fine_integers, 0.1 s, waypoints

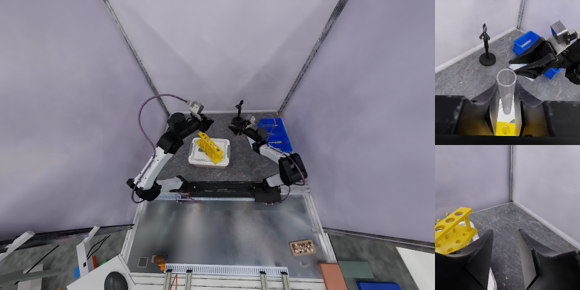R 349 -49 313, 48 84 27, 87 -49 0, 36. L 273 73 453, 70 -71 -9, -70 -71 8, 17. Camera -164 12 955, 49 4 -87, 1 -100 -4
34926,-4905,31278,-13267,-7675,-17364,3572,27320,7263,45265,18525,-6880,16366,1689

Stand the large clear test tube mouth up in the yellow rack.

35023,-4905,31184,-13341,-7705,-17372,3604,26040,7826,42521,19363,-7353,16254,0
